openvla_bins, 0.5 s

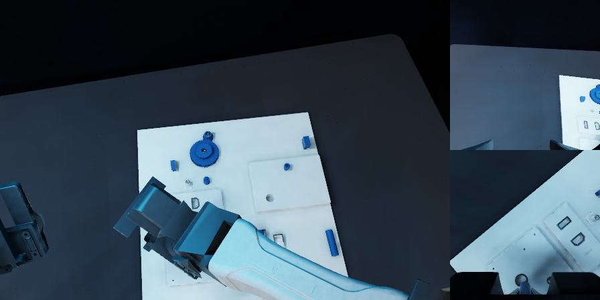R -54 185 684, -29 22 93, 54 -76 35, 13. L -288 108 527, -17 -41 90, 97 -21 9, 73. Camera 769, 0 -42 -91

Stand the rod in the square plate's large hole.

128 128 129 129 128 128 0 128 128 128 128 128 128 253
